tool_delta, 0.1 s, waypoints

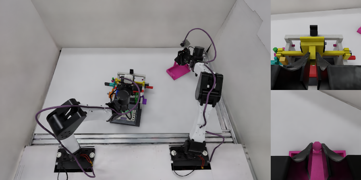R 288 851 783, -49 41 77, 85 0 53, 16. L -39 780 537, 14 5 99, 99 0 -14, 12. Camera 946, 0 85 53, 100 0 0

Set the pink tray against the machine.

R501500500500500500484 L493500500500499499488
